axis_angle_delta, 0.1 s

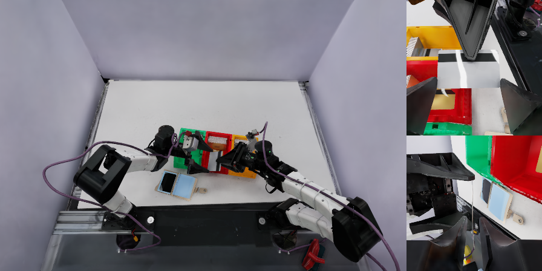R 198 -58 153, 46 78 -42, -9 -43 -90, 16. L 206 -9 147, -16 -98 -11, -99 16 1, 85. Camera -169 17 957, 52 -1 -86, 0 -100 1

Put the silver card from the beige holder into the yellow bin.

right position: 0.0 0.1 0.1; rotation: 0.46 -0.82 -0.34 0.1; gripper: 1.1
left rotation: 0.55 0.84 0.02 0.1; gripper: 8.0
